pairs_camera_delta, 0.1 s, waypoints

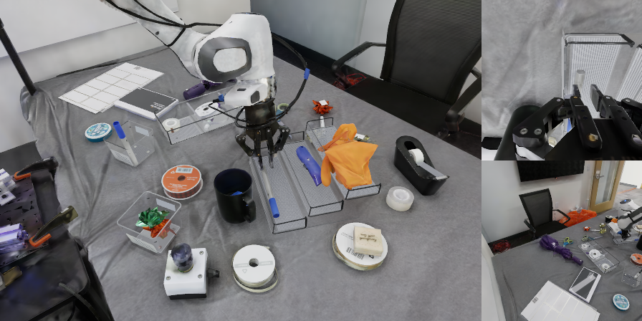R 63 7 826, 14 90 40, 98 -19 8, 23. Camera 601, -6 -75 -66

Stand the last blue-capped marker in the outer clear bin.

position x=-3 y=+1 z=+0 rotation rx=+0.4 ry=+0.4 rz=-0.7 grip=+1
